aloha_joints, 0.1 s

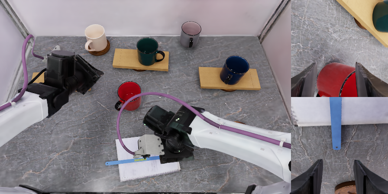R joints 53 93 60 -57 1 -43, 168 -126 59, 0 -2 -100, 99 11 0, 36. L joints -16 87 53 -4 -6 -54, 408 175 140, 80 -12 -59, 34 -71 61, 41. Camera 1 -5 718, 49 0 -87, 0 -100 -1
[-0.276, 1.518, 0.929, -0.067, -0.096, -0.938, 0.49, 0.918, 1.627, 1.040, -0.995, 0.020, -0.752, 0.42]

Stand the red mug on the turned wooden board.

[-0.340, 1.667, 1.182, -0.451, -0.038, -0.544, 0.49, 0.918, 1.627, 1.040, -0.995, 0.020, -0.752, 0.42]
